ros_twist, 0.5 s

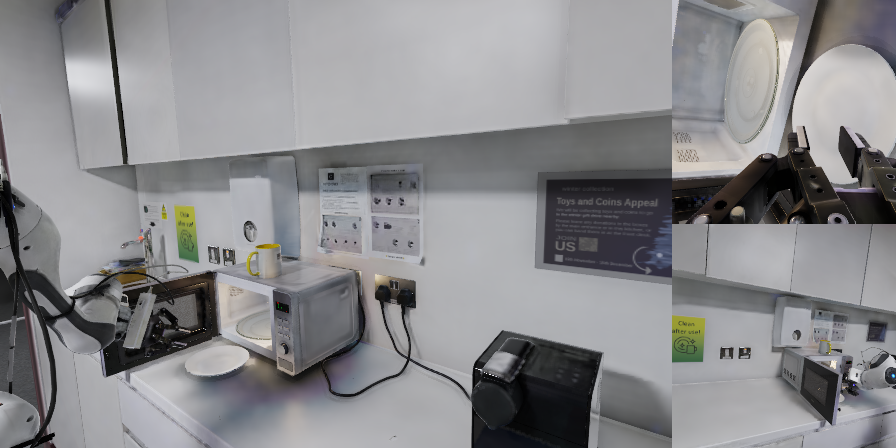R 487 182 125, 85 -19 -48, -52 -22 -83, 30. Camera -82 -803 580, 79 59 -14, 60 -80 -4

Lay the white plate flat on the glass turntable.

twist: {linear: {x: -0.011, y: 0.006, z: -0.070}, angular: {x: 0.26, y: 0.06, z: -0.06}}
gripper: {position: 0.030}
